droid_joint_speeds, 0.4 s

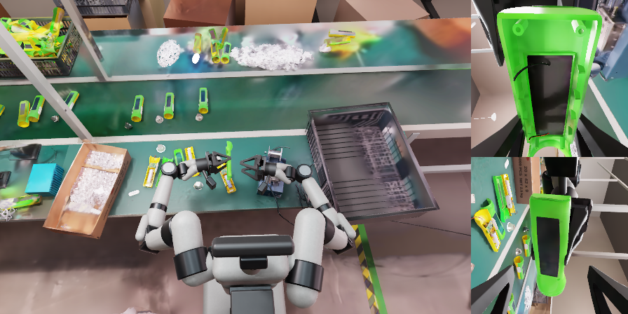R joints -3 38 -16 -110 -57 -58 -5, 411 -1 234, 18 98 -9, 1 9 100, 67. L joints -7 36 -9 -100 -60 -67 -2, 444 64 227, 22 -97 -12, 0 12 -99, 41. Camera -135 36 1303, 48 0 -87, -2 -100 -1

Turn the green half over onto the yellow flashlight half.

[0.02, -0.09, 0.01, 0.05, -0.06, -0.02, 0.11, 0.26, 0.01, -0.08, 0.02, 0.06, -0.04, -0.08, 0.13, 1.00]
